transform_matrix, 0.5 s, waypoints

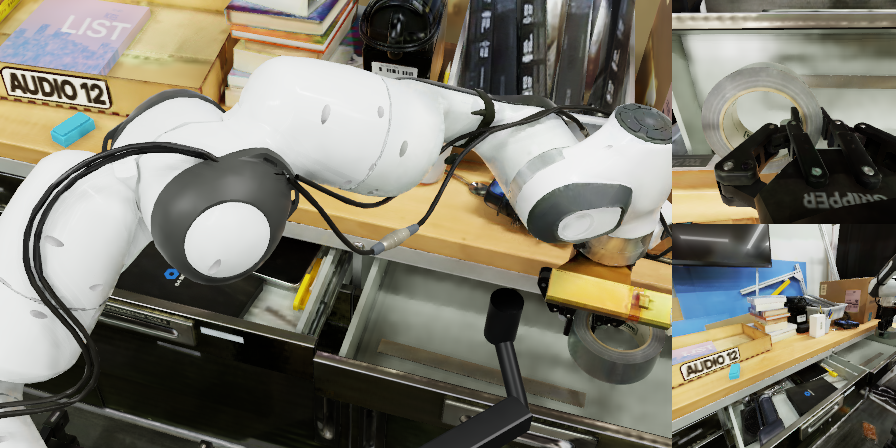R 469 -542 331, 1 0 -100, 0 100 0, 22. Camera -283 -451 1204, 67 22 -70, 31 -95 0
matrix: -1.000 -0.005 0.008 0.469 -0.005 1.000 -0.002 -0.542 -0.008 -0.002 -1.000 0.331; gripper: 0.022

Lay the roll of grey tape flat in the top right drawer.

matrix: -1.000 -0.009 -0.002 0.475 -0.009 1.000 -0.001 -0.609 0.002 -0.001 -1.000 0.233; gripper: 0.000
